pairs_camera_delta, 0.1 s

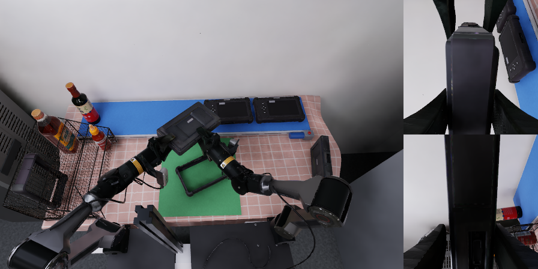R -5 -1 825, -64 -65 41, -8 58 81, 41. L -103 22 803, 69 -55 47, -8 59 80, 35. Camera 965, -2 -51 -86

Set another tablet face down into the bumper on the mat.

R: position x=+0 y=+1 z=+0 rotation rx=-0.1 ry=-0.3 rz=-0.5 grip=+39 | L: position x=-1 y=+1 z=+0 rotation rx=+0.0 ry=+0.1 rz=-0.2 grip=-35
